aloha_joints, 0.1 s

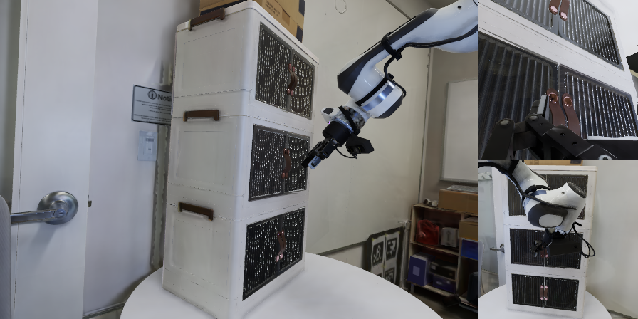R joints -38 23 26 -100 35 130 -89, 706 -65 410, 37 51 -78, -81 59 1, 88. Camera 154 571 440, 82 -57 -2, -57 -82 6
[-0.662, 0.401, 0.460, -1.751, 0.618, 2.264, -1.559, 0.99]

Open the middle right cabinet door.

[-0.664, 0.394, 0.461, -1.758, 0.618, 2.270, -1.557, 1.00]
